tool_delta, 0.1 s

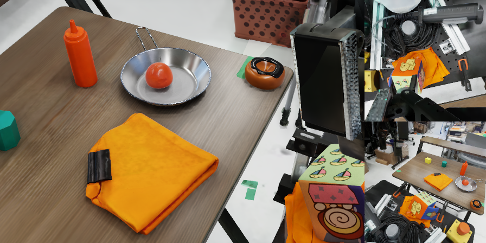R 139 243 268, 28 96 -7, -65 14 -75, 88. Camera 536, 0 68 73, 100 0 0

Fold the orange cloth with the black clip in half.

R492499501499500505500
